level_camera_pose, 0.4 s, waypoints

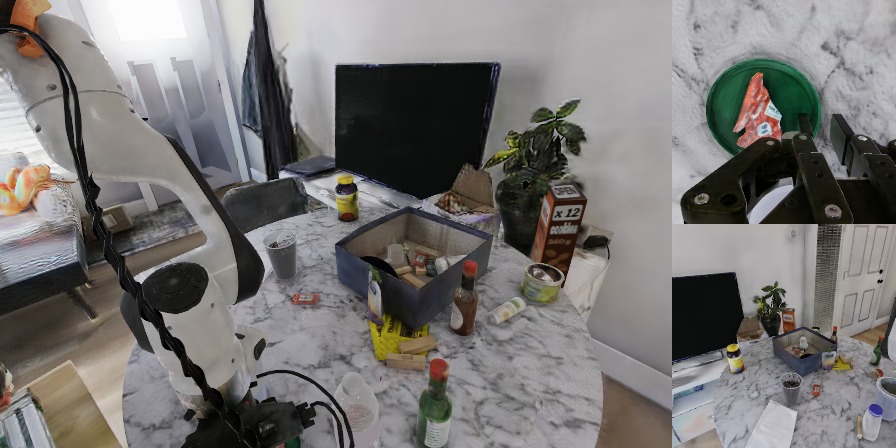R -187 550 279, 1 100 1, -91 1 -42, 21. Camera 572, -4 48 88, 100 8 0
R453638320501600501409501458021

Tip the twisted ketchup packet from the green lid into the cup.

R453639319500600500410500457021
